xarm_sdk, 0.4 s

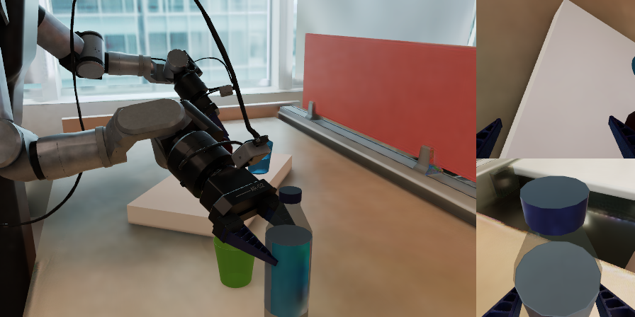R 432 -591 147, 46 -80 -38, -87 -50 0, 64. L 581 220 94, 51 -50 -70, -29 -87 41, 103. Camera 195 -1119 467, 29 91 -31, 95 -30 -1
right.set_servo_cartesian([432.2, -591.1, 147.1, -179.4, -67.8, -60.5])
right.set_gripper_position(523)
left.set_servo_cartesian([580.7, 220.0, 93.6, 149.7, -36.2, 0.5])
left.set_gripper_position(850)

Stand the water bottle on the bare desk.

right.set_servo_cartesian([432.7, -590.8, 130.9, -179.5, -67.8, -60.3])
right.set_gripper_position(396)
left.set_servo_cartesian([580.8, 220.3, 93.6, 149.7, -36.2, 0.5])
